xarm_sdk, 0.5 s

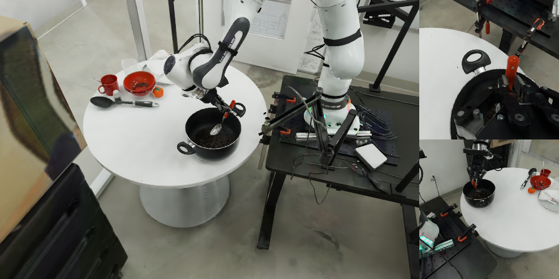R 386 98 196, -56 -32 -76, -56 83 6, 14. Camera 205 1025 1104, 17 -62 -76, -97 -26 -1
arm.set_servo_cartesian([385.6, 98.5, 195.8, 175.5, -40.0, -142.9])
arm.set_gripper_position(143)

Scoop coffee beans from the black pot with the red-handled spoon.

arm.set_servo_cartesian([386.4, 97.8, 162.9, 175.4, -39.9, -142.8])
arm.set_gripper_position(5)
